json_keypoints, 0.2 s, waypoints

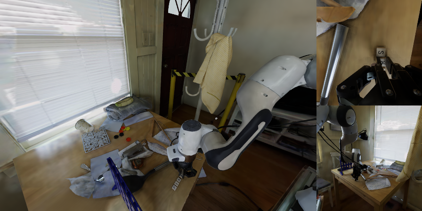R 400 406 16, -2 -1 -100, -92 -39 2, 17. Camera 171 703 659, 73 -44 -52, -50 -87 3
{"arm": {"points": [402.3, 407.3, 136.0, 417.6, 413.5, 15.7, 383.1, 399.0, 16.4]}}

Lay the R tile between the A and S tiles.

{"arm": {"points": [400.8, 408.2, 135.2, 410.1, 411.4, 15.2, 391.4, 403.6, 15.3]}}
